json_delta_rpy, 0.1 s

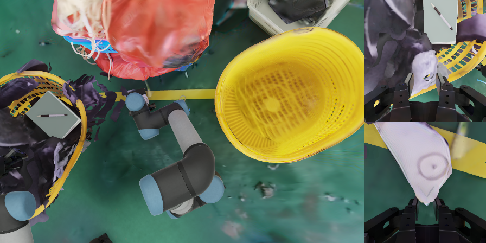R 465 -236 28, -1 0 -100, -25 -97 0, 22. L 474 202 455, 5 -20 -98, 25 -95 20, 35. Camera 194 -284 1460, 9 -6 -99, -54 -84 0

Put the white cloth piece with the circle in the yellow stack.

{"right": {"position": {"x": -7.7, "y": -3.7, "z": 19.8}, "rotation": {"roll": 0.0, "pitch": 0.1, "yaw": 2.4}, "grip": 0.00}, "left": {"grip": 0.41}}
